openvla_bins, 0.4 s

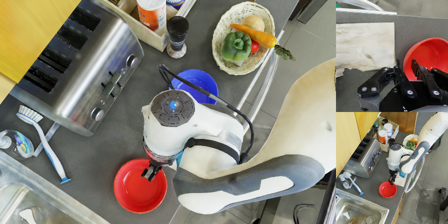R -26 139 780, -10 42 90, -51 75 -41, 32. Camera 843, 0 -22 -98

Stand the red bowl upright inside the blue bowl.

129 128 129 129 129 128 95
